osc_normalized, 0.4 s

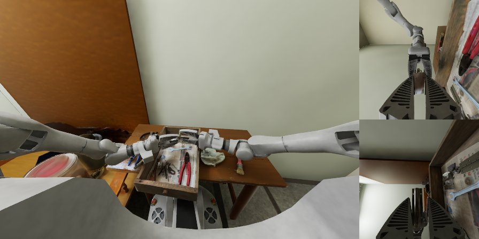R 269 12 168, 43 90 -7, 0 -8 -100, 48. L 231 44 171, 33 -94 3, 0 -4 -100, 31. Base. Camera -239 22 582, 86 1 -51, 0 -100 -1

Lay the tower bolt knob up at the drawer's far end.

[0.020, 0.047, -0.001, 0.000, 0.000, 0.000, 0.19, 0.000, 0.000, 0.000, 0.000, 0.000, 0.000, 0.58, 0.000, 0.000, 0.000]
